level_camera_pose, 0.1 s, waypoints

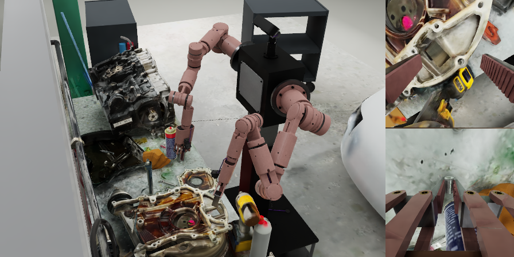R -60 1243 1555, -14 99 -1, -84 -12 -53, 12. L 93 1098 1122, -24 96 -10, 32 18 93, 81. Camera 1263, 0 56 83, 100 0 0
R485811639486599499416488447012 L523774531476596490532518593081

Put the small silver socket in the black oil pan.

R485811639486599499416488447000
